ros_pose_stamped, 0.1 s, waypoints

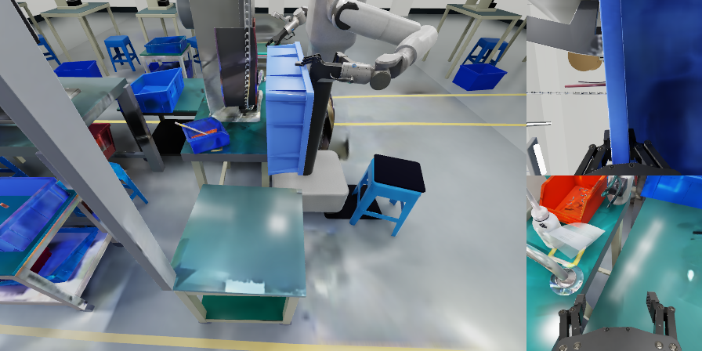R 263 -430 156, 75 32 -58, 40 -92 1, 72. L 175 429 338, 96 -27 -1, -2 -2 -100, 18. Camera 276 1208 622, 1 -70 -71, -100 -2 0
right_pose: {position: {x: 0.2626, y: -0.4299, z: 0.1560}, orientation: {x: -0.871, y: -0.182, z: -0.448, w: 0.089}}
right_gripper: {position: 0.0724}
left_pose: {position: {x: 0.1751, y: 0.4294, z: 0.3384}, orientation: {x: -0.438, y: 0.561, z: -0.565, w: 0.417}}
left_gripper: {position: 0.0180}

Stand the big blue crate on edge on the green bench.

left_pose: {position: {x: 0.1743, y: 0.4292, z: 0.3331}, orientation: {x: -0.438, y: 0.562, z: -0.568, w: 0.413}}
left_gripper: {position: 0.0000}
